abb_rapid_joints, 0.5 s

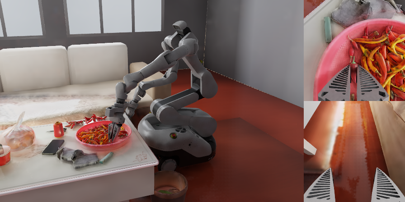R joints -67 0 -1 -102 -1 -54 0, 436 -228 -184, 51 0 -86, 2 -100 2, 119. L joints -38 44 122 -61 -153 21 43, 660 409 27, 31 21 -93, 55 -84 -1, 16. Base. Camera 948 1907 836, -33 -88 -34, -94 35 0
T_ROB_R: MoveAbsJ [-67.2,-0.5,-0.9,-101.8,-0.9,-53.7,0.2], vmax, fine, tool0;
T_ROB_R: g_MoveTo 119.1;
T_ROB_L: MoveAbsJ [-38.1,43.6,122.4,-61.1,-153.0,21.5,43.0], vmax, fine, tool0;
T_ROB_L: g_MoveTo 16.3;
Set_base [0.0,0.0,0.0];

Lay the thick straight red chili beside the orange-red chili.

T_ROB_L: MoveAbsJ [-48.5,49.7,121.1,-77.0,-156.8,19.3,55.4], vmax, fine, tool0;
T_ROB_L: g_MoveTo 13.6;
Set_base [-0.1,0.2,0.0];
